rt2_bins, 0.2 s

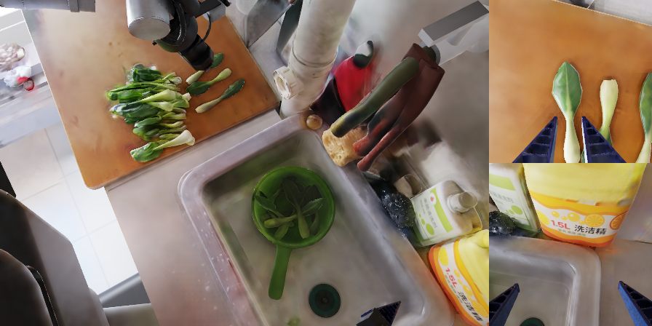R 437 -217 252, 80 13 -59, 17 -99 1, 103. L 391 459 137, 34 7 -94, 23 -97 1, 28. Camera 227 -32 854, 17 30 -94, 87 -49 0

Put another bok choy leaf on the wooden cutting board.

0 128 128 128 128 128 128 0 128 128 137 128 128 128 186
